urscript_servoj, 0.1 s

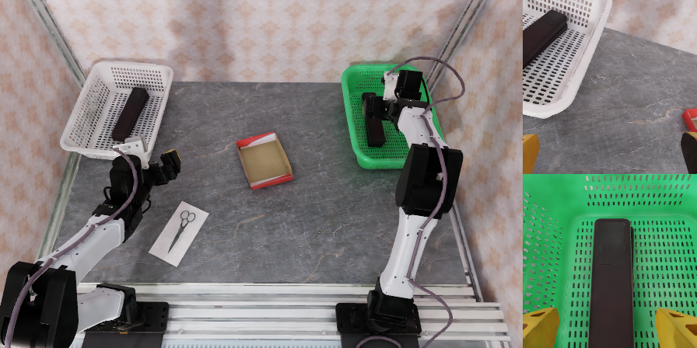R joints -9 128 103 -23 -8 -7, 588 -377 101, 67 3 -74, 2 -100 -2, 59. L joints -6 70 29 15 -5 -19, 374 257 156, 90 -6 -43, 7 -96 28, 93. Camera -140 -20 981, 49 0 -87, 1 -100 0
servoj([-0.1593, 2.2324, 1.7980, -0.3943, -0.1359, -0.1227]) # right
rq_move(99) # right
servoj([-0.1030, 1.2246, 0.5148, 0.2683, -0.0921, -0.3248]) # left
rq_move(11) # left

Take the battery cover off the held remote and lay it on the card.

servoj([-0.1614, 2.2334, 1.6597, -0.1840, -0.1287, -0.1208]) # right
rq_move(97) # right
servoj([-0.1030, 1.2246, 0.5148, 0.2683, -0.0931, -0.3247]) # left
rq_move(13) # left
